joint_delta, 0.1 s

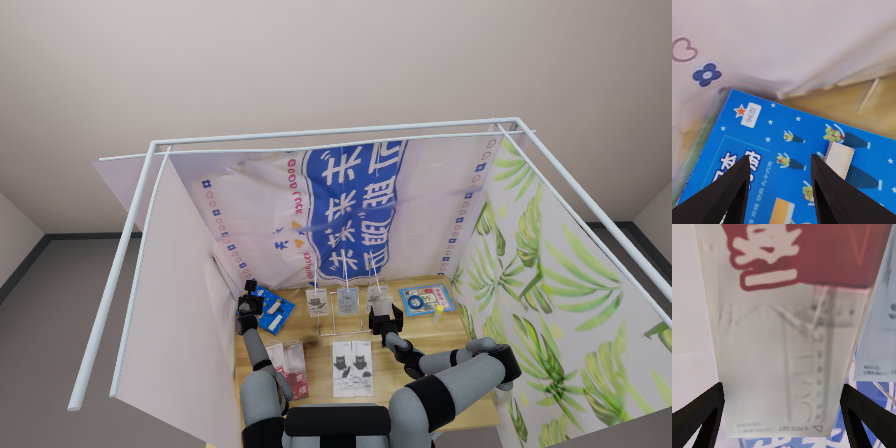R joints -67 55 -115 -108 -117 44 -50, 436 -168 250, 96 7 -25, -8 100 -2, 75. L joints 0 -1 28 -96 -30 35 -49, 576 341 106, 76 -15 -64, -19 -98 0, 38. Camera -117 -12 1316, 68 0 -74, -2 -100 -3

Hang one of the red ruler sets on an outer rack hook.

R502493509509505498501495 L500500500500500500500501
